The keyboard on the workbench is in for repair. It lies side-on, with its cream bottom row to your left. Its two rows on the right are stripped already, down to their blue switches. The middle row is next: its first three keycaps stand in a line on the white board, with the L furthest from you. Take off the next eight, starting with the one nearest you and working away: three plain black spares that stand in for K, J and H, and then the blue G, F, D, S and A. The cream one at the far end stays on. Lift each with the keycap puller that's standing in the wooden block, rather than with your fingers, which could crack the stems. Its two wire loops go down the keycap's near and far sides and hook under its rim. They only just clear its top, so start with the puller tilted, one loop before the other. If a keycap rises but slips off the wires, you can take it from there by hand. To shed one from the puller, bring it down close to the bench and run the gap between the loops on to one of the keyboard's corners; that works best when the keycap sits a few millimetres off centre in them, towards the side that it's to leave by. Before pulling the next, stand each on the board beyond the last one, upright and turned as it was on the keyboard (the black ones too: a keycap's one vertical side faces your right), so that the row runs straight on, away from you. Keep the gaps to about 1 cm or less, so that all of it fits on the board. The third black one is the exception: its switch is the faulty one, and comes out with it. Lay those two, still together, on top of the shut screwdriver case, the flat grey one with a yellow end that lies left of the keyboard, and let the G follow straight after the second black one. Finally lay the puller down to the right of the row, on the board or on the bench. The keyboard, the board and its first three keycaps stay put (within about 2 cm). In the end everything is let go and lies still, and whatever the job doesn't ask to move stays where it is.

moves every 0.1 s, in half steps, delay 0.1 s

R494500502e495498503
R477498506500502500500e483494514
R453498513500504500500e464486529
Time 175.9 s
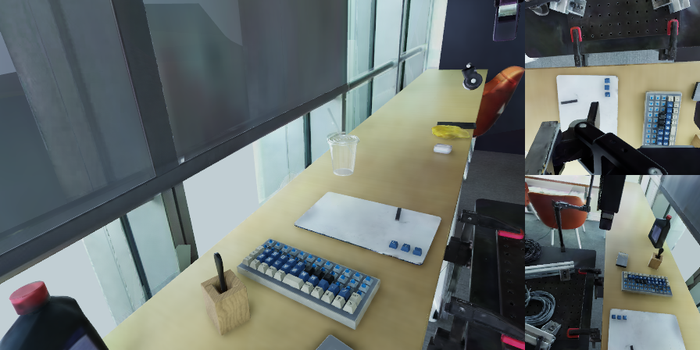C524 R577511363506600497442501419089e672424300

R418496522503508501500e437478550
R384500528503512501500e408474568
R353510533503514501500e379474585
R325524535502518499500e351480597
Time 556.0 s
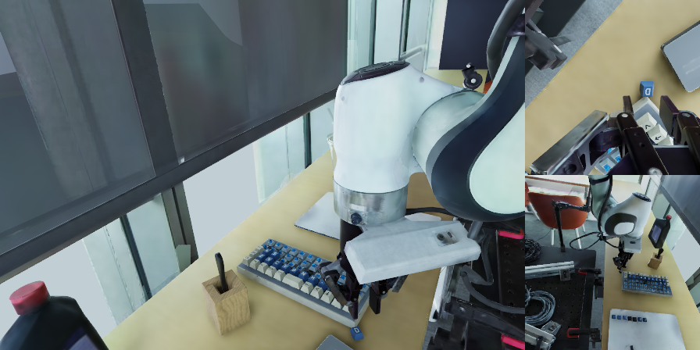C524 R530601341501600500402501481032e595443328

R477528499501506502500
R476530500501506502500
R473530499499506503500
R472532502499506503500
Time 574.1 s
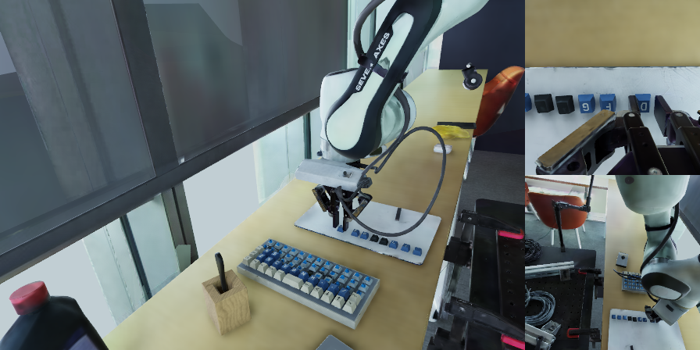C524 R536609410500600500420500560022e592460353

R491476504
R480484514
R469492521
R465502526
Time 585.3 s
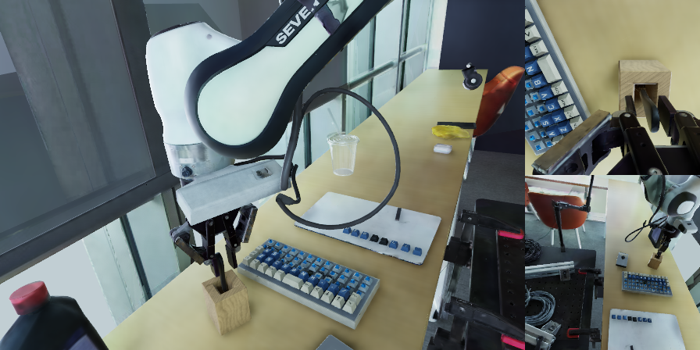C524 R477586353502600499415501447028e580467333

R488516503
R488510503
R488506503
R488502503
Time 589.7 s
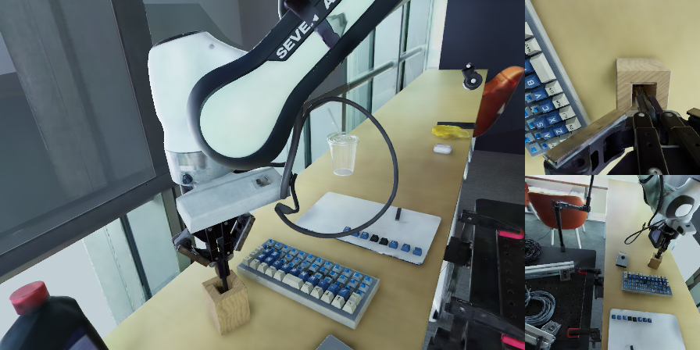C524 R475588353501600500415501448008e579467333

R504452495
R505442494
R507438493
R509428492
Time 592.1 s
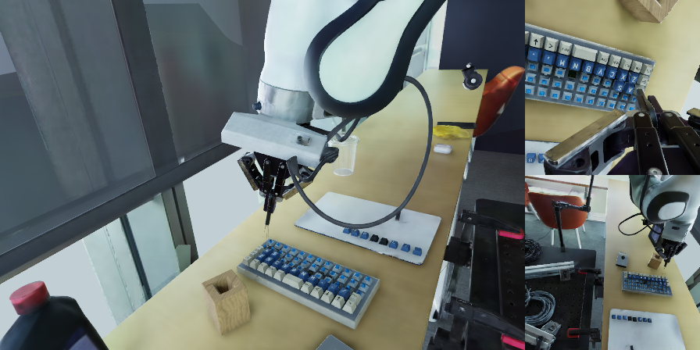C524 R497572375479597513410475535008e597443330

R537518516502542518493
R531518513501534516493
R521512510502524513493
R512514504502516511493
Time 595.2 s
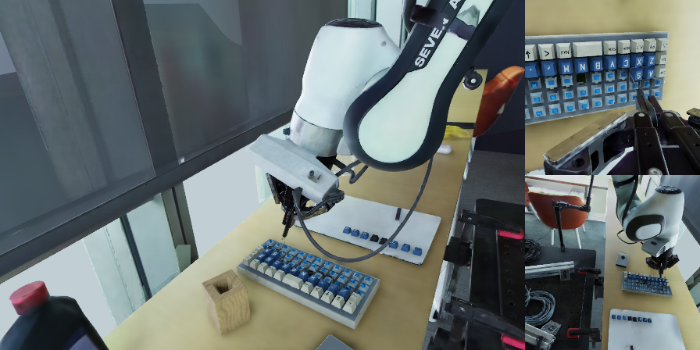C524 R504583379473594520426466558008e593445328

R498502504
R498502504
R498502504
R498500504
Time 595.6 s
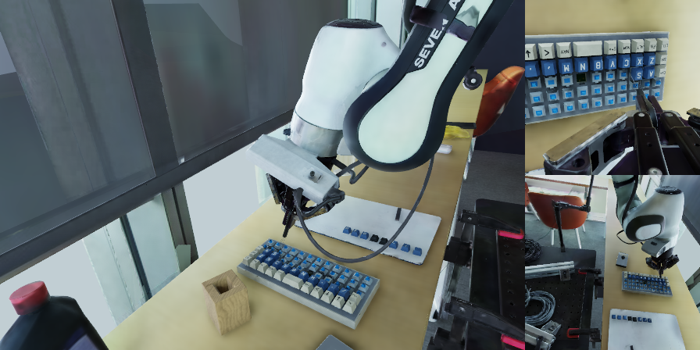C524 R504583379473594520425466557008e593446328

R497500502
hold
hold
hold
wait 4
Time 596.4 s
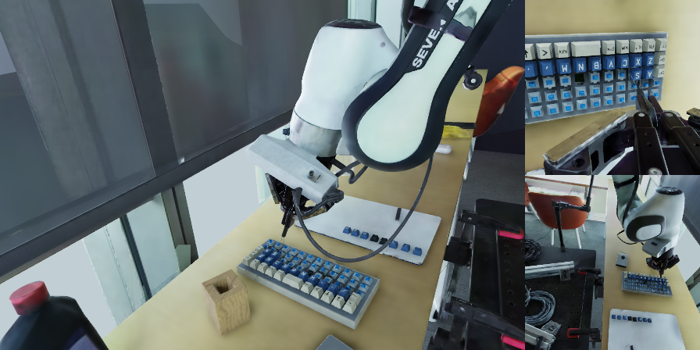C524 R504583379473594520425466557008e593446328

hold
R498500504
R495498506
R495498506
R493500505
R497502502
hold
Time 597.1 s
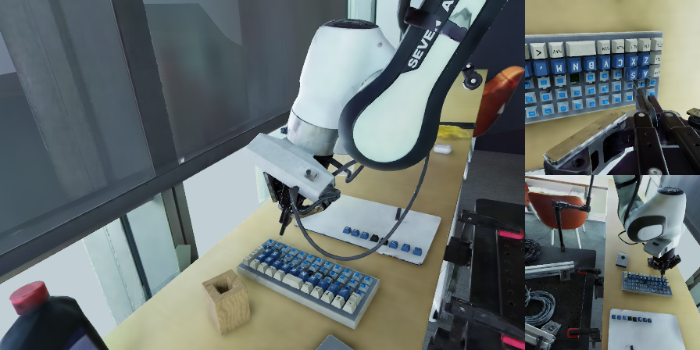C524 R503583380472594521426465557008e593446329

R500506500
R500508500
R500510500
R500512500
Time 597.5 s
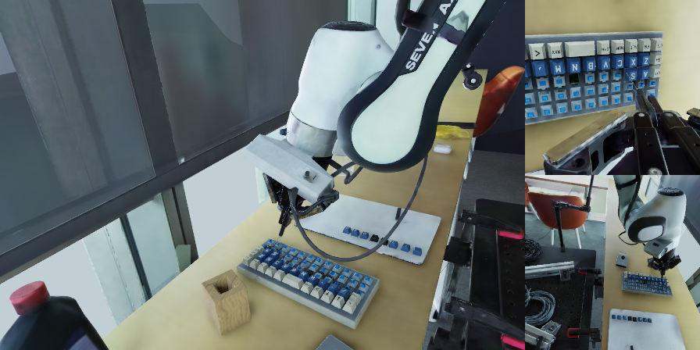C524 R503584380473594521426466557008e592447329

R497510502495500493493
R492508506492500488493
R488502511485500481493
R483498514481500476493
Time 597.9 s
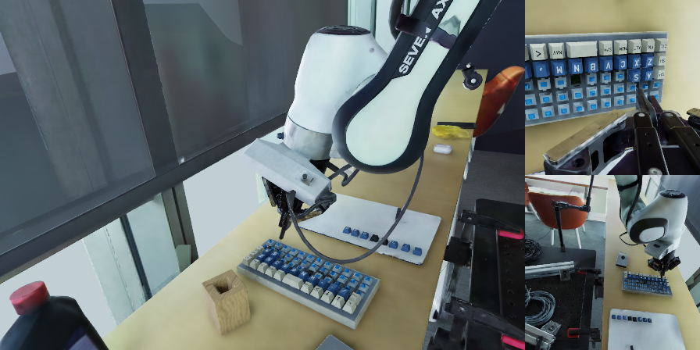C524 R502586380476595518424470558008e592448330

R481496515480500475493
R481496515480500475493
R483502511483500478493
R482504510484500480493
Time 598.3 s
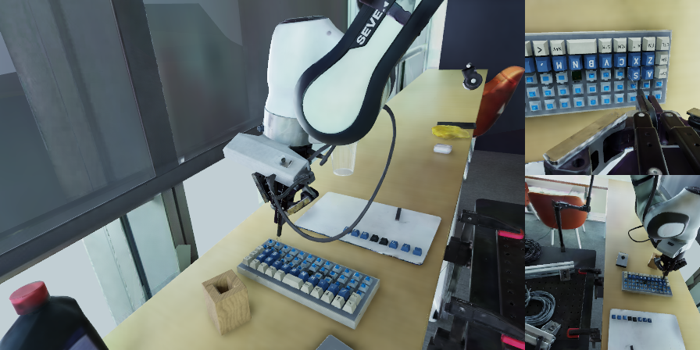C524 R500584383487599510422483560008e591450334

R482506510485500479493
R486504505489500483493
R487504506490500485493
R491504504491500487493
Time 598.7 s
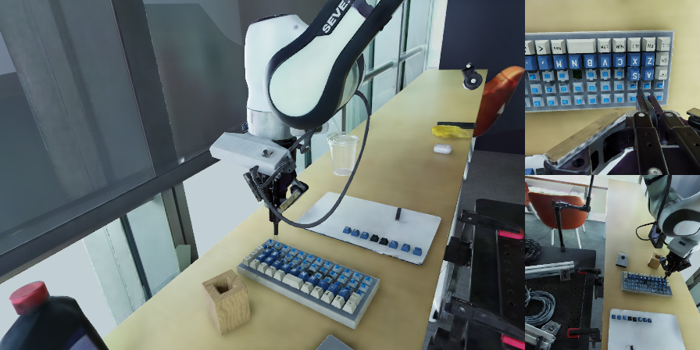C524 R498584384495600504421494561008e589454336

R494504502492500488493
R497502502494500492493
R500502500497500495493
hold
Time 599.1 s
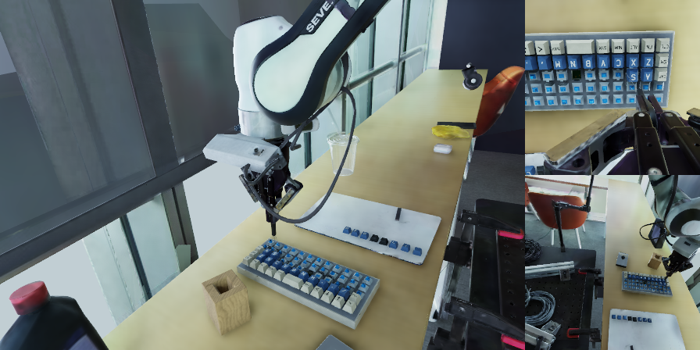C524 R497585385498600501421498561008e587457338

R505500497
R505498497
R503498498
hold
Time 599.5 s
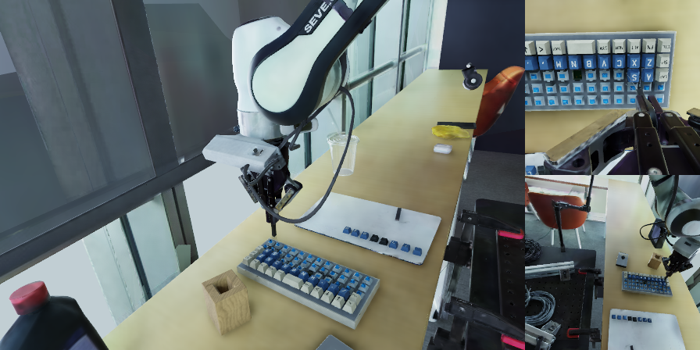C524 R497585385499600500421499561008e587457338

hold
hold
hold
hold
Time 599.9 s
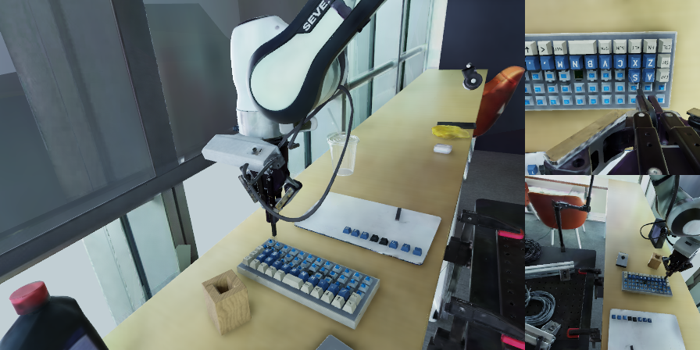C524 R497584384500600500421500561008e587457338

R502496499
R502492499
R502492499
R502492499
R502492499
R502494499
R502494499
R503494498
R503494498
R503494498
R503496498
R503496498
R503496498
R503496498
R503496498
R502496499
R502496499
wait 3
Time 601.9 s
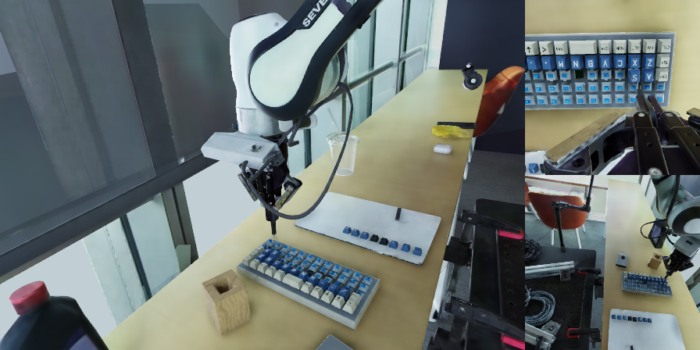C524 R497584384500600500421500561008e587457338

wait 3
R500498500
R500494500
R500488500
R500484500
R503480501
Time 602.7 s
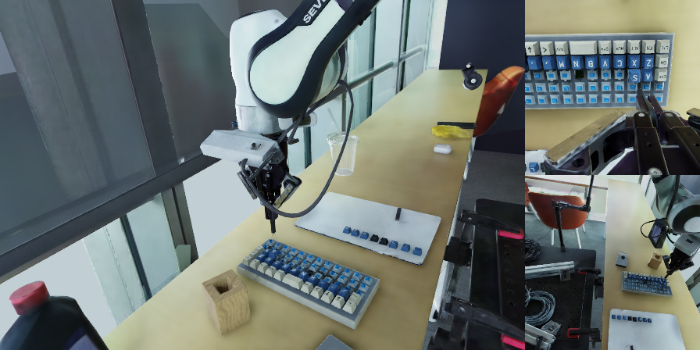C524 R497582384499600500421499561008e588455337

R506480501
R507476500
R507470500
R507480500
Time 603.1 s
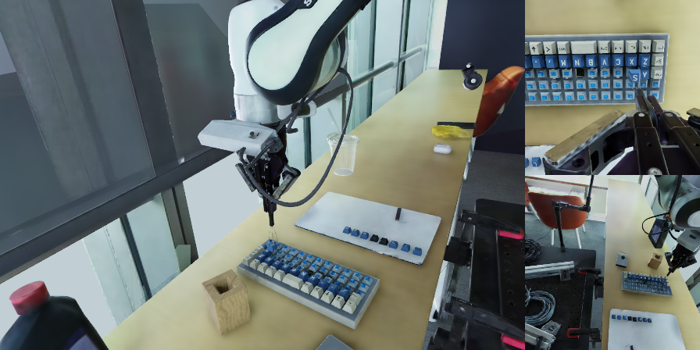C524 R496578384499600500421499561008e589454337

R507490500
R507502503
R507508503
R505510504
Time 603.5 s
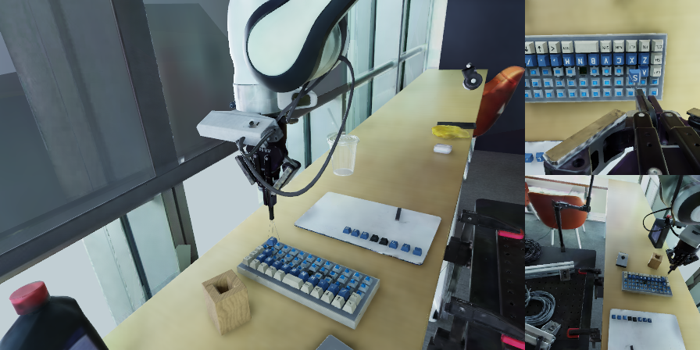C524 R497575384499600499421500561008e590452336

R502508503
R498506504
R496504505
R495504503
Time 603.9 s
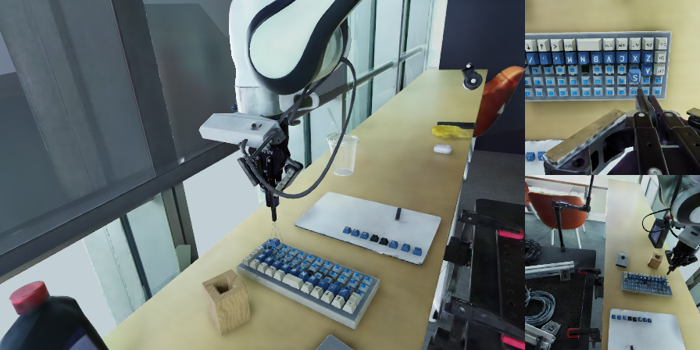C524 R498575384500600500421500561008e590452336

R495504503
R495502503
R495502503
R494502502
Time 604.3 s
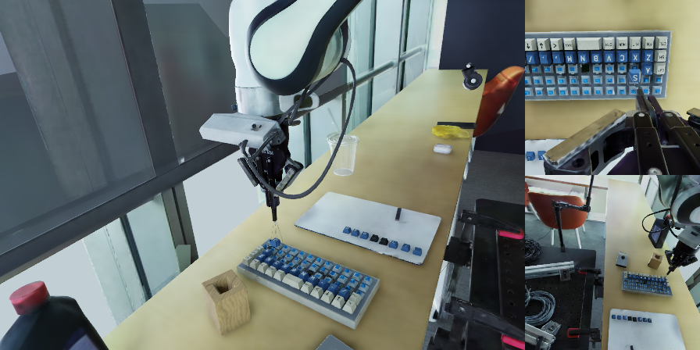C524 R498576384500600500421500561008e590452336

R494502502
R494500502
R494500502
R494500502
R496500501
hold
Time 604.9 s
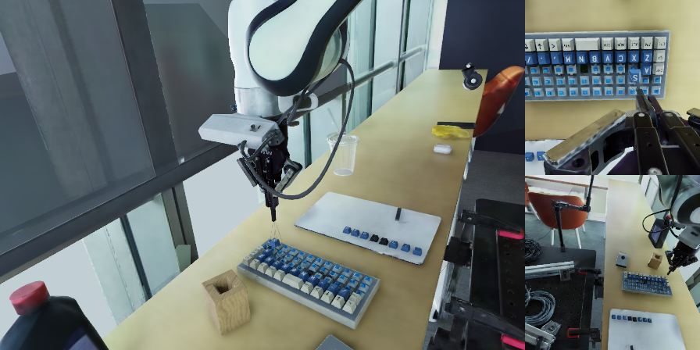C524 R497576384500600500421500561008e590452336

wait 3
R511500485500492500493
R520500469500484500493
R535500445500474500493
R552498423498464501493
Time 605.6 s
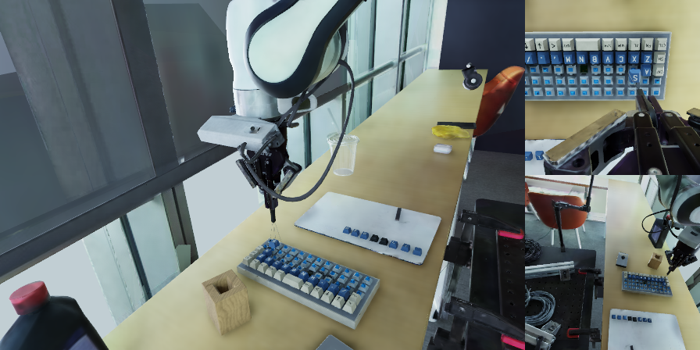C524 R497576383501600501419500559008e590452336

R557492420497464502493
R566484416498460504493
R572480414498458504493
R572480417498460504493
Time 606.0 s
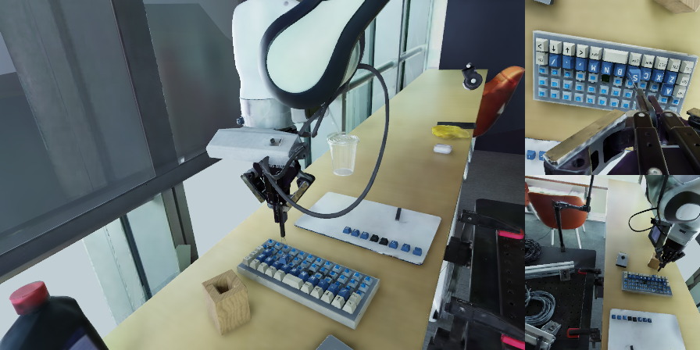C524 R503578371502600500410502543008e593448332

R576482412498458504493
R577484411501458504493
R573484416501460504493
R575484415501458504493
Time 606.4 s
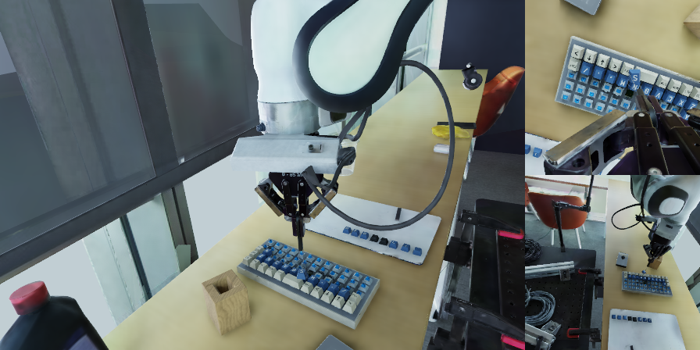C524 R509578361502600500404502528008e597442329

R577484414498456504493
R574484420498458504493
R574486420499458506493
R573486419499458506493
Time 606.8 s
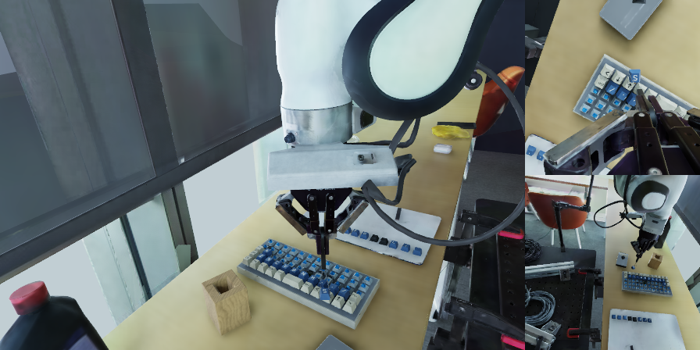C524 R517578349502600500400502509008e603437326

R571488423499460506493
R560506442501468504493
R546518464501478504493
R534528482501484504493
